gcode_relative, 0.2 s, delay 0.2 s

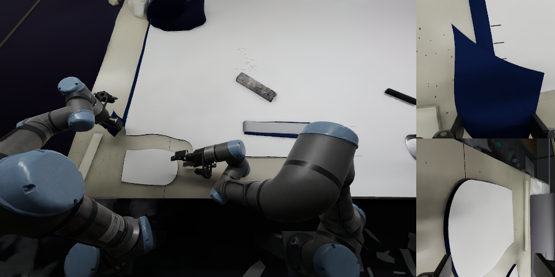R 369 153 78, -3 87 -50, 5 50 87, 88. L 545 497 83, -1 0 -100, -18 -98 0, 73. Camera 121 1 875, 42 1 -91, 1 -100 -1

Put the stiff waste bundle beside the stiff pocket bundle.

T1 G91 G1 X-37.9 Y-12.9 Z0.9 A-12.0 B7.0 C-10.4 S69.4
T2 G91 G1 X-32.4 Y-43.5 Z1.0 A0.0 B0.0 C0.0 S32.9
